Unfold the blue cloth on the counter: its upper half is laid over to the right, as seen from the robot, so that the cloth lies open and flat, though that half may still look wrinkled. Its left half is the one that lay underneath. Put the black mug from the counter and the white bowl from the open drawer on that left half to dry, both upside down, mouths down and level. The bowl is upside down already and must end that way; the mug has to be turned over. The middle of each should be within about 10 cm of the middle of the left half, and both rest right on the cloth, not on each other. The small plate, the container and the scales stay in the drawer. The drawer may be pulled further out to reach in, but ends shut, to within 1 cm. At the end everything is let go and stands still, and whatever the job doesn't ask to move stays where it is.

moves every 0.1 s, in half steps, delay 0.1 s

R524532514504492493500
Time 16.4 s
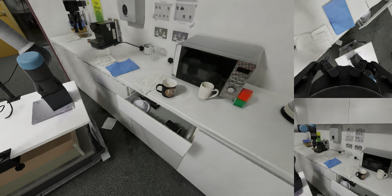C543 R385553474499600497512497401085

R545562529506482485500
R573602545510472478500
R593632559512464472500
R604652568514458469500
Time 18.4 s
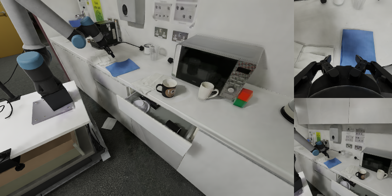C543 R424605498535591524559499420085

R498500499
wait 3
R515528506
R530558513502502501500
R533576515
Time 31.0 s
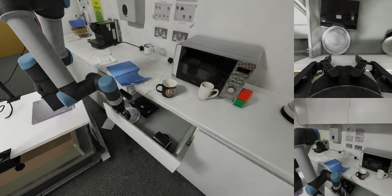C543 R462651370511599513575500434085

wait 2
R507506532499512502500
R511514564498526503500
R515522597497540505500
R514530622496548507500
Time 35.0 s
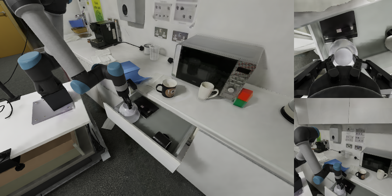C543 R466643390510599506553500415065

R502282489
R503280495
R500308544
R496334589
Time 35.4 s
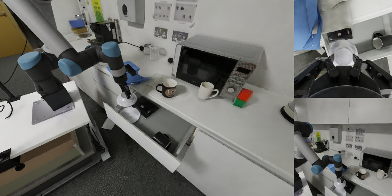C543 R467618388510599506553500415065

R494386640
R491430676
R490466698
R489488712
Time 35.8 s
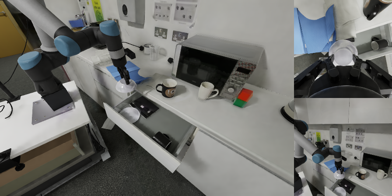C543 R466602402510599506553500415065

R485500719
R485506721
R484508723
R484510723
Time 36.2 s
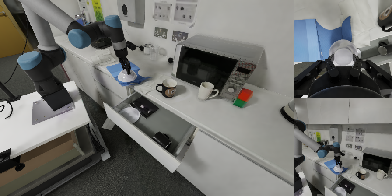C543 R465601428510599506553500415065

R484512723
R484512723
R486512724
R486514724
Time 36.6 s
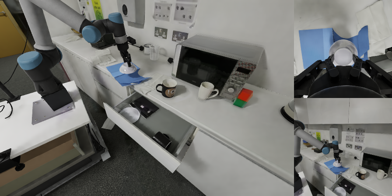C543 R463601454510599506553500415065

R488524705
R489534684
R492558635
R494578592
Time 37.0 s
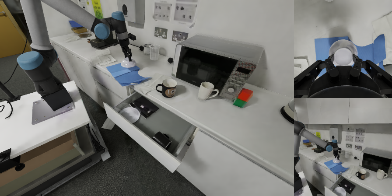C543 R462603479510599506553500415065

R496580554
R499576530
R499556513
R499540506
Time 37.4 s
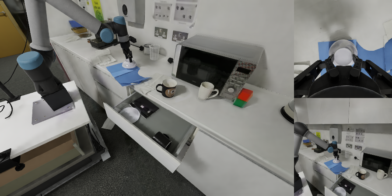C543 R462611487511599507553500415065

R498528503
R496520502
R496516502
R497512501
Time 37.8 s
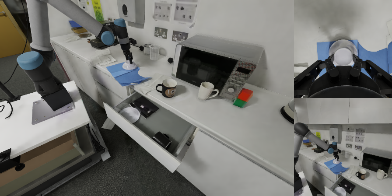C543 R462614488511599507553500415065

R497508501
hold
hold
hold
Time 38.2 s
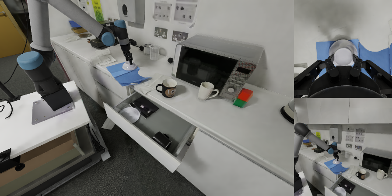C543 R461615488510599506553500415065

hold
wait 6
R502496501500500500520
R502496501500500500520
R503462499500500500520
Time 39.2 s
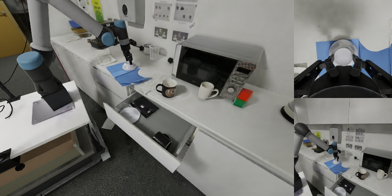C543 R461616488510599506553500415065

R503430499501500498520
R504420463501500498460
R503420425502500497460
R504446375503500495460
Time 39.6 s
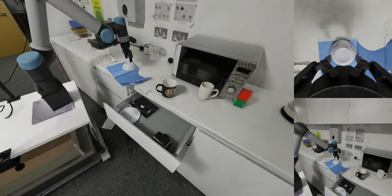C543 R461609487510599506553500415085

R503474334503502495460
R503496307504502493460
R503510290504502493460
R503518283504502493460
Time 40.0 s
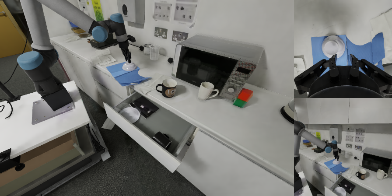C543 R462604469512599508552500415045

R503520279504502493460
R501522278504502493460
R501522278504502493472
R501524278504502493486
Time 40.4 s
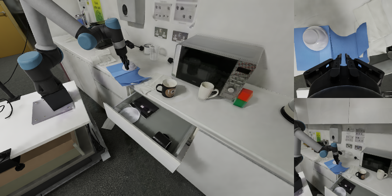C543 R463606443515598509552500414010

R501524278504502493494
R501524278504504493500
R500524277505504491500
R500524277505504491500
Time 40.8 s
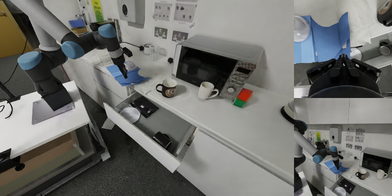C543 R464609416518598511551500414001

R500526277504502493500
R500528277504502493499
R502528276504502493499
R502528276504502493499
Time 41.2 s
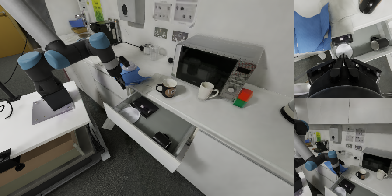C543 R464611390522597512550499413001

R502530276504502493499
R501548282505502491499
R502564288507502492499
R503608323508502491499
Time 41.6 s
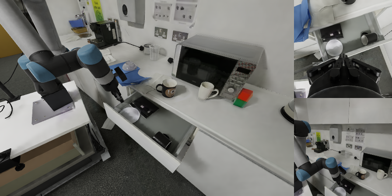C543 R465614363525596513549499413001

R502644355508502491499
R501678403506502490499
R502702441506502490499
R510686478507500488499
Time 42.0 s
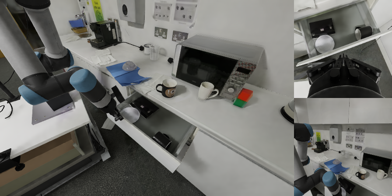C543 R465629345529594516549500413001

R516666505508500486499
R527620530510500483499
R534582545511500481499
R547552562513500478499
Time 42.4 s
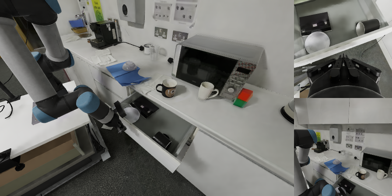C543 R467648344535592518548499413001

R559534577515500474499
R574524595517500471499
R587518612522500467499
R597516622524500463499
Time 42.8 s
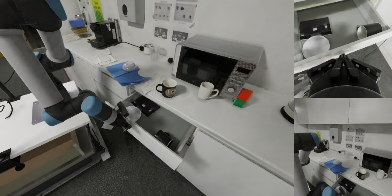C543 R476652353546586524548498412001

R602516630525500461499
R604516634523500460499
R606514635524498459499
R606514635524498459499
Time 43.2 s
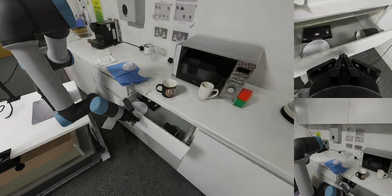C543 R487652365558576530547499412001

R606512635524498459499
R591512617520498466499
R577510601516498472499
R561510582514498480499
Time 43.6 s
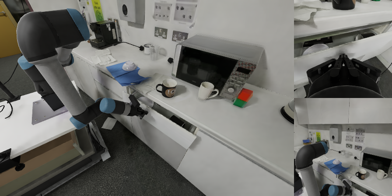C543 R500653380569562537548499412001

R550510569511500486499
R533510550508500491499
R521510536505500496499
R510510522
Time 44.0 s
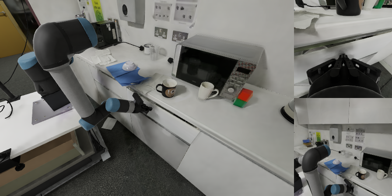C543 R507653388573555539548499412001

R504508514
R499508509
R499508506
R499508506
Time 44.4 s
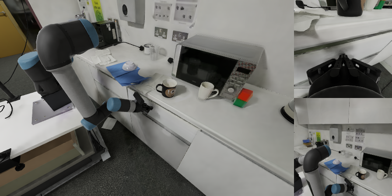C543 R508653389574555540548500412001

R497508505
R498506503
R498506503
R499504502
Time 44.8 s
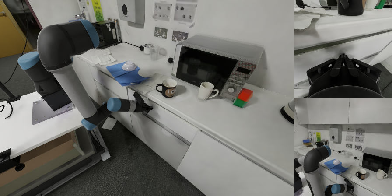C543 R508654390574555540548500412001

hold
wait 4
R478468478
R454438456
R428402429
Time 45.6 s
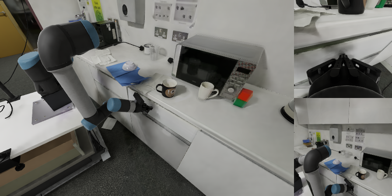C543 R507654390573555540548500412001

R407374410
R403348412501506491540
R407332422502514485540
R440342464506526474540
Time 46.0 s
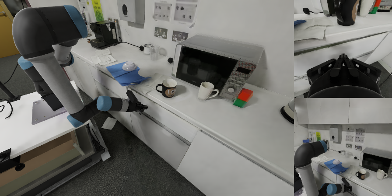C543 R497641381574554540548500412001

R470358503509534466540
R506378548512544456540
R530392578514550448540
R559410597516552445540
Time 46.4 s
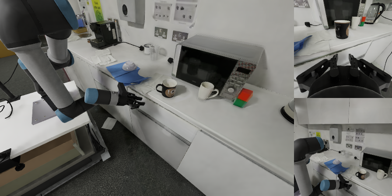C543 R493624380585543531535498407040

R579424610518552441540
R598454590517540447540
R609478567514526453529
R602494544510516467514
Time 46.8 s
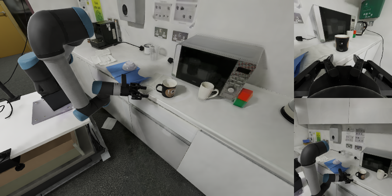C543 R502616391596522514515498401075

R593504527506508478505
R583506517503504488500
R577508511501502494500
R557506506
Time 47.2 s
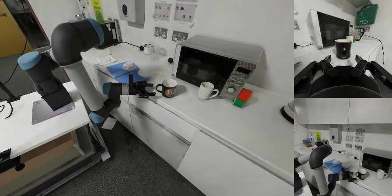C543 R514616395599511510510500401085

R537504504
R521502501
R510500499
R504500498
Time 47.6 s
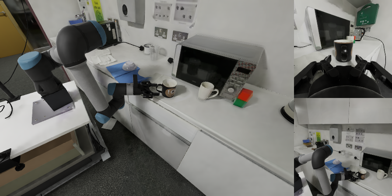C543 R519616396599510510510500401085

hold
hold
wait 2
R501500498500500500460
R501500498500500500460
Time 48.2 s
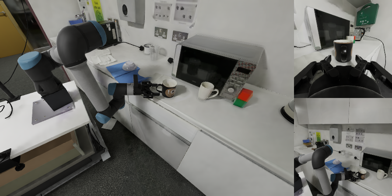C543 R520616396599510510510500401085

R501500498500500500460
R502500501
R502500501500500500460
R502500501500500500460
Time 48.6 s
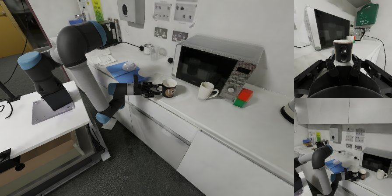C543 R520616396599510510510500401054

R502500501500500500460
R502500501500500500460
R502500501500500500460
R502500501500500500472
